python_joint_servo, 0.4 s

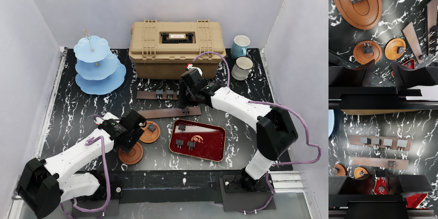R joints 37 97 71 -28 7 35, 345 -60 111, 55 24 -80, 5 -97 -26, 31. L joints -43 67 44 -51 -20 -93, 188 158 85, 43 8 -90, 73 -62 30, 54. Camera -164 50 946, 49 -3 -87, -5 -100 0
right.servo_j([0.639, 1.702, 1.245, -0.486, 0.121, 0.616])
right.gripper.move(0.031)
left.servo_j([-0.745, 1.170, 0.773, -0.897, -0.349, -1.615])
left.gripper.move(0.054)

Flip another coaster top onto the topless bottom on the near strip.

right.servo_j([0.681, 1.780, 1.272, -0.568, 0.321, 0.546])
right.gripper.move(0.020)
left.servo_j([-0.861, 1.273, 0.811, -1.122, -0.558, -1.700])
left.gripper.move(0.055)
